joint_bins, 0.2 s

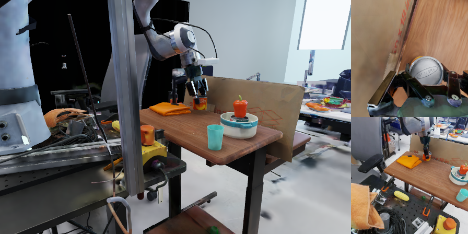R joints 10 44 -1 -96 -28 141 -80, 688 58 51, 11 -29 -95, -94 -34 0, 66. Camera 17 -674 268, 56 78 -28, 81 -58 0

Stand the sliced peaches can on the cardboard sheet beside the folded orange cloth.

128 128 128 128 128 128 128 188
